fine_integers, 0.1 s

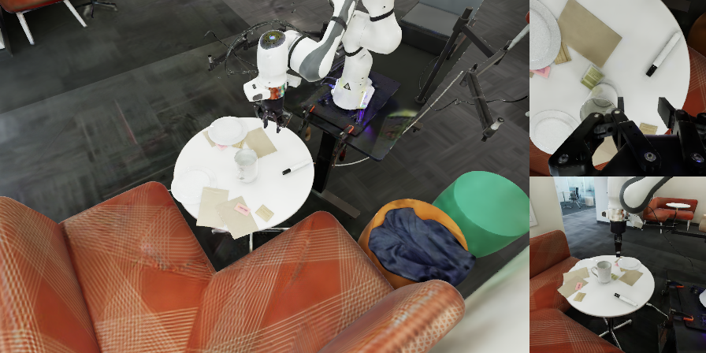R 497 -64 247, -2 -1 -100, -21 98 0, 45. Camera 1084 396 1027, -43 -36 -83, -64 77 -1
49737,-6409,24739,3263,-31029,47,4467

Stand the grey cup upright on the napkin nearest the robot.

53153,-7128,22539,3420,-31064,-31,4504
